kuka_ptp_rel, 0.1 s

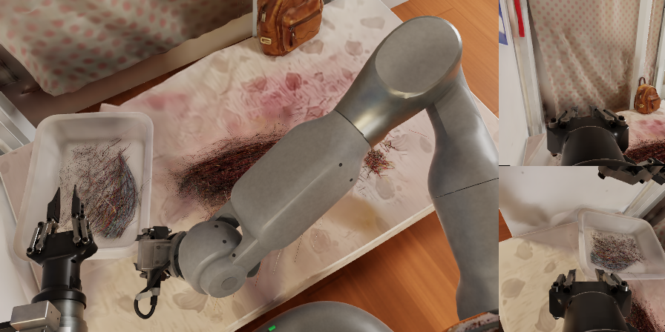R joints -135 -77 97 114 121 -29 49, 428 147 144, 49 38 -79, 83 -48 28, 41. L joints 38 -4 9 -137 -80 1 -32, 511 189 317, 93 -31 -18, -32 -95 0, 24. Camera 140 66 934, 38 -22 -90, -50 -87 0

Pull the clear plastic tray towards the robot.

R: PTP_REL {A1 -1.30, A2 -1.56, A3 -0.85, A4 -2.84, A5 -1.79, A6 0.03, A7 -2.02}
R: GRIP(41.6)
L: GRIP(24.0)
